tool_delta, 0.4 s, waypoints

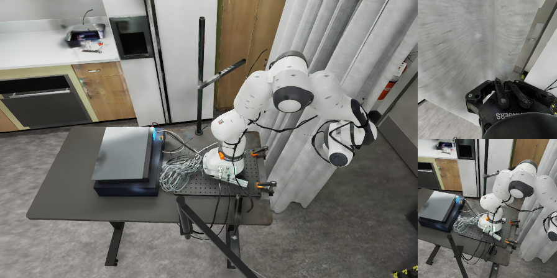R 720 947 801, 57 40 71, 77 4 -64, 8. Camera 1155, 0 77 64, 100 0 0

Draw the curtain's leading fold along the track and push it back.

R519472509503503494492
